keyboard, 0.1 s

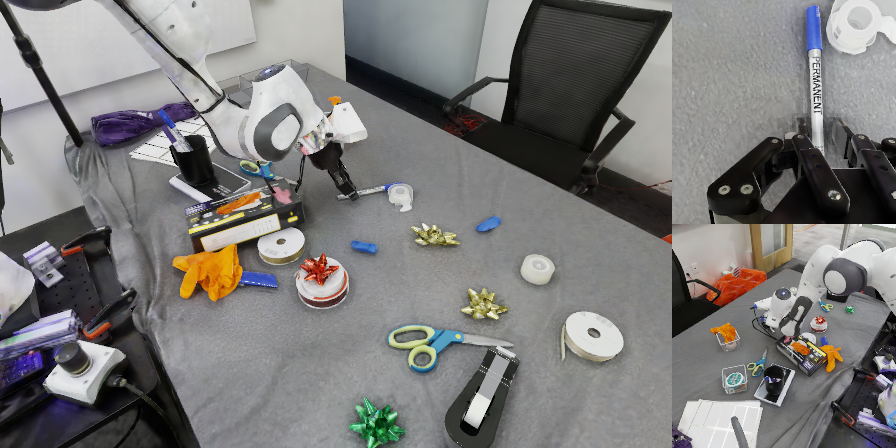R 5 592 763, 43 90 10, 21 1 -98, 31. Camera 611, -4 67 74, 100 6 0

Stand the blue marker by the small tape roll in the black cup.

> x1
